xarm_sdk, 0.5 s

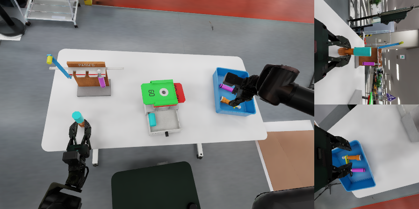R 478 -396 109, 21 -15 -97, 84 -48 25, 51. L 446 374 60, 99 -4 -13, -4 -100 -3, 26. Camera 176 188 850, 37 -21 -91, -16 -97 16
right.set_servo_cartesian([477.5, -396.4, 109.5, 165.4, 1.3, 59.6])
right.set_gripper_position(463)
left.set_servo_cartesian([446.2, 374.5, 60.3, -167.0, -82.5, -15.2])
left.set_gripper_position(237)

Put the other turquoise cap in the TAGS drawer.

right.set_servo_cartesian([457.4, -341.9, 135.8, 165.3, -2.5, 59.8])
right.set_gripper_position(505)
left.set_servo_cartesian([441.4, 329.1, 104.3, -113.5, -78.8, -68.7])
left.set_gripper_position(0)
